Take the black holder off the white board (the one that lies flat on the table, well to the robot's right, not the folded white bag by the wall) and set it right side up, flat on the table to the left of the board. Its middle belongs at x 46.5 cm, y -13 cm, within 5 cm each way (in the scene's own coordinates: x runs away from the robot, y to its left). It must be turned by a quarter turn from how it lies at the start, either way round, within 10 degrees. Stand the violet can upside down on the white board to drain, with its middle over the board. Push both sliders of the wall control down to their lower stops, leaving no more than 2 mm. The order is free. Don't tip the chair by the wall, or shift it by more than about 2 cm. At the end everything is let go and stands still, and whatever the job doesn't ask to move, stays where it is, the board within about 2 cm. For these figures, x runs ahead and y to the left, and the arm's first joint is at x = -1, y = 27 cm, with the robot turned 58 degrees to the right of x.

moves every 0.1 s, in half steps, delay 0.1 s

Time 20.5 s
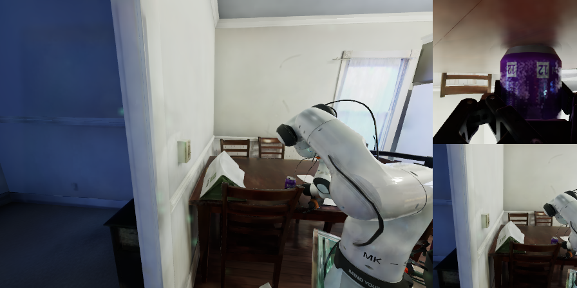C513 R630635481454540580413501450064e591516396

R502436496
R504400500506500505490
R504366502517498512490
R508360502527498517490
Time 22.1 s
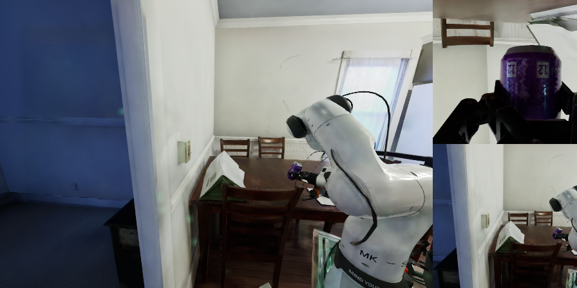C513 R635607486450511586413500450064e599507393

R498494490
R499498493
R502502496
hold
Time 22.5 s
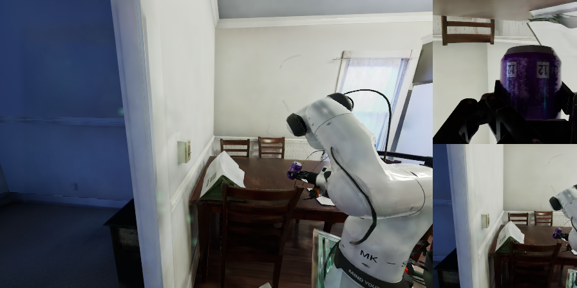C513 R634605485451510587413500451064e599506392

hold
hold
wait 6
R501504503477504540490
R501504503455508578490
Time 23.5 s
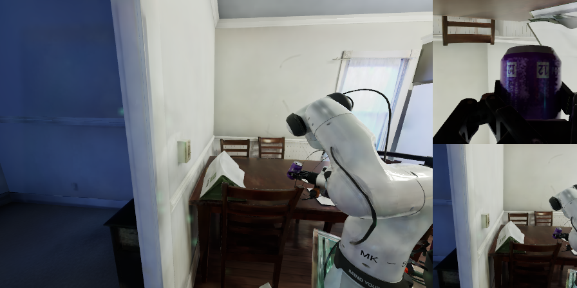C513 R634605485451511587413498451064e599506392

R501504503438512610490
R502504501430514624490
R505498504426516629490
R506490507425516631490
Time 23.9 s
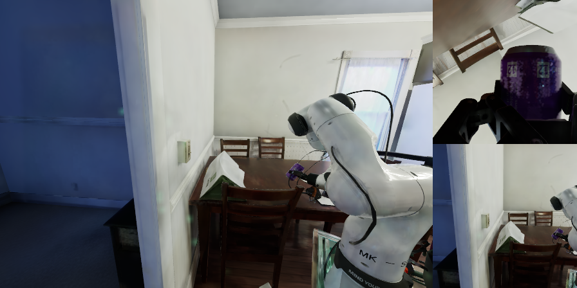C513 R634607484451511587426443465064e601505392

R505484509424516632490e565460468
R503484508424516632490e563460467
R503484508424516632490
R504484506424516632490
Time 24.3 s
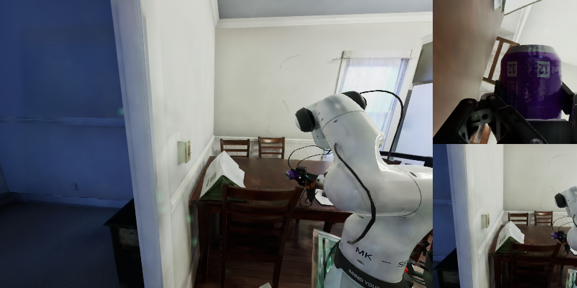C513 R634608484451511587479402500063e608502389

R504486506424516632490
R502488505423516634490
R502488505423514634490
R502488505423514634490
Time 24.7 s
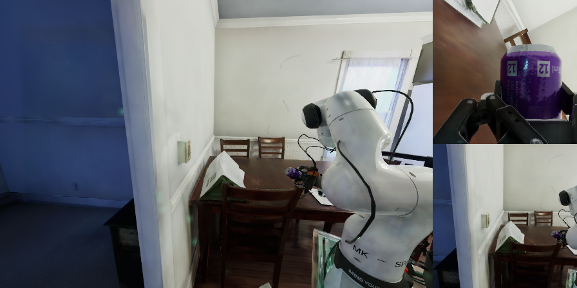C513 R634607484452510587538413531063e612500387

R502488505423514634490
R502490505421514633490
R530488496450516596490
R561484486475518559490
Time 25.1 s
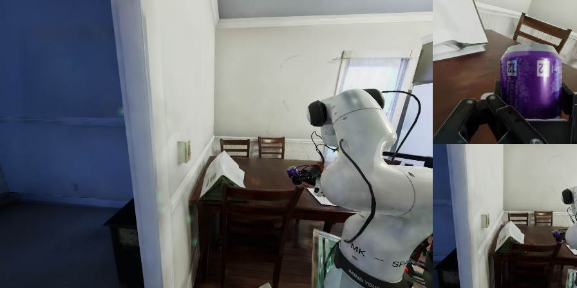C513 R634607484451510587582472549063e617499385

R582484478495520531490e556496475
R594482473506522520490
R597480470512524517490
R594482468516524514490
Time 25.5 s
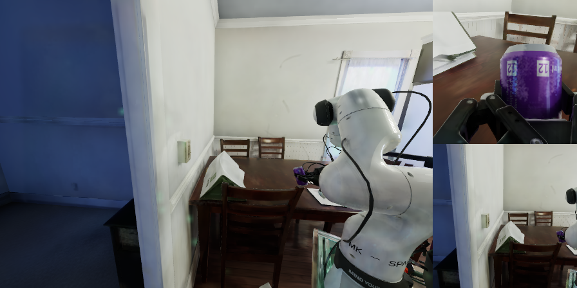C513 R644606482457508590590495543063e622499383

R591486469515524511490
R588490472516522507490
R587492474516522507490
R589494473517522506490
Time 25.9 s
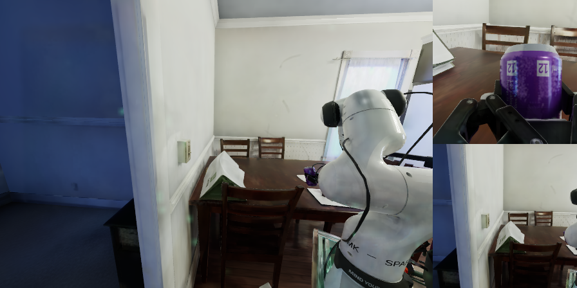C513 R661603477470499595595497530063e629500381

R592494472517522506490
R592494472517522506490
R594494473519522507490
R595496475519522507490
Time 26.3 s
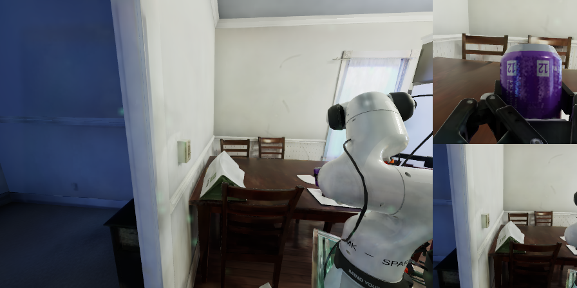C513 R674602471482491598598497518063e635503380

R596498478520522505490
R595502480518524504490
R597504481518524504490
R595506480518524504490
